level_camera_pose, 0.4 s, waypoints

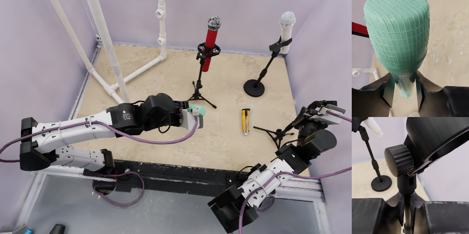R 490 618 356, 38 -3 92, 92 0 -38, 9. L 33 621 354, 72 50 48, 10 62 -78, 33. Camera 869, 2 89 46, 100 -2 0
R622655339538497592592500462009 L508655338572550548510562422033

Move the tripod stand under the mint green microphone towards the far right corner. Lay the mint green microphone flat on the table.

R624664338542498591591500458000 L509670336552577536453561437000
